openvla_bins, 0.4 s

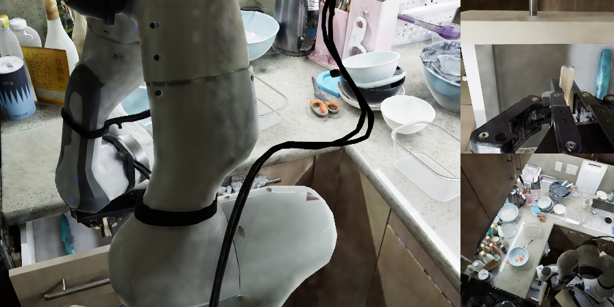R -262 160 1118, -9 74 66, -94 16 -31, 11. Camera 784, 0 -78 -63

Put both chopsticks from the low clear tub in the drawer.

126 141 147 147 119 137 1
